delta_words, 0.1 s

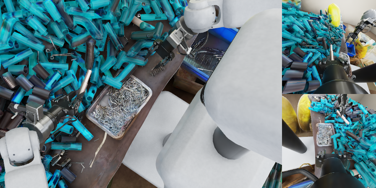R 32 974 311, -50 82 -27, -71 -21 67, 42. L -217 921 191, 40 66 64, 92 -23 -33, 21. Camera 1095, 0 98 19, 100 0 0

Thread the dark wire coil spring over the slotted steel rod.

R right 42 down 31 away 20 tipnear 6 cw 7 tipright 4 L left 12 down 2 near 6 tipnear 1 cw 9 tipleft 1 close 21
